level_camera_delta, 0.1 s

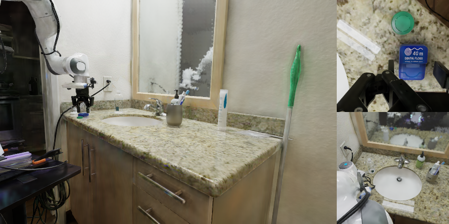R -522 175 1102, 0 100 -1, -98 0 18, 61. Camera 204, 0 14 99, 100 -3 0

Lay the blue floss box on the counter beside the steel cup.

R500512501500500500496
